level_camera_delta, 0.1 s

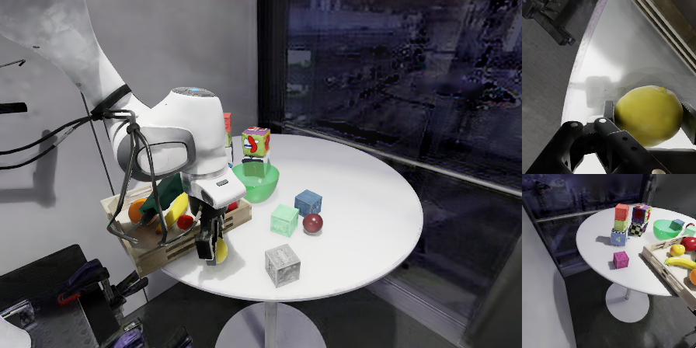R -106 434 440, 0 100 0, 8 0 100, 64. Camera 459, 0 48 88, 100 1 0

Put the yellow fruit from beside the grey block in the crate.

R500499500500500500459
